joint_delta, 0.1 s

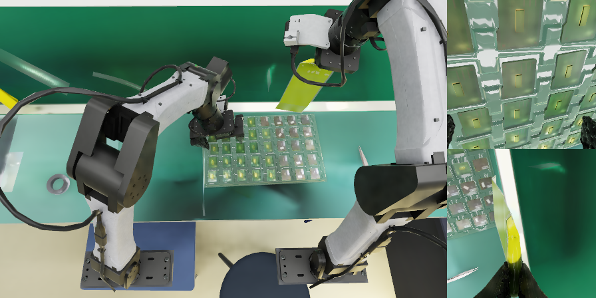R joints 4 109 126 -91 0 -76, 387 -198 275, 28 2 -96, 95 -17 27, 8. L joints -28 120 85 -55 20 -29, 314 -1 34, -17 -30 -94, 4 -95 29, 94. Camera 25 11 722, 36 -1 -93, -2 -100 1

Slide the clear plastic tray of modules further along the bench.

R500500500500500500492 L523490491476454527500
